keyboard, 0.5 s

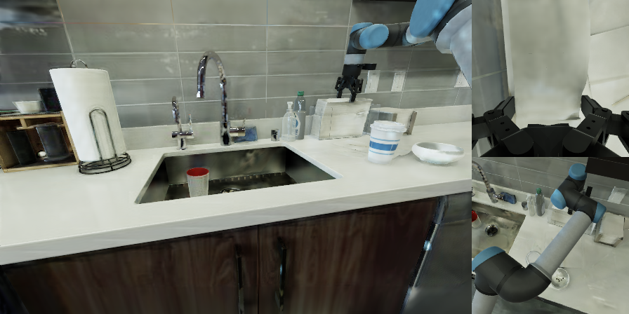R 526 59 955, -2 99 14, 17 15 -98, 85. Camera 239, -1 33 94, 100 4 0

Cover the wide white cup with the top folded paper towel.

> x9
